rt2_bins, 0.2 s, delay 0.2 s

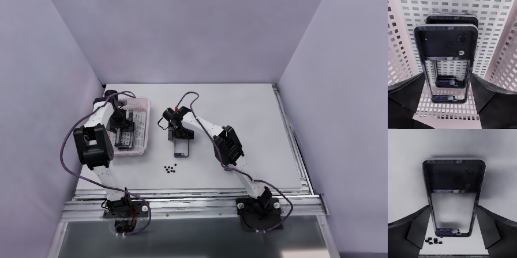R 342 53 34, 24 0 -97, 0 -100 0, 80. L 389 364 74, 22 3 -98, 8 -100 -1, 80. Camera -158 5 961, 52 -2 -85, -3 -100 1

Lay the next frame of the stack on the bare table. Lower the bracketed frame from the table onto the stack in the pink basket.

0 128 128 128 128 128 128 71 128 128 128 128 128 128 72
